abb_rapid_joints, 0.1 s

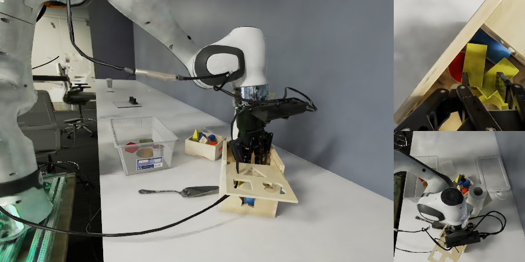R joints -10 16 -14 -114 -4 138 -116, 575 -275 94, 7 -15 -99, -99 -11 -5, 39. Camera 217 -640 351, 43 85 -31, 90 -44 4
MoveAbsJ [-10.4,15.8,-14.0,-113.7,-4.5,137.8,-116.0], vmax, fine, tool0;
g_MoveTo 39.2;

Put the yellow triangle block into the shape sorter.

MoveAbsJ [-10.1,15.1,-14.1,-114.2,-4.7,137.6,-115.8], vmax, fine, tool0;
g_MoveTo 38.8;
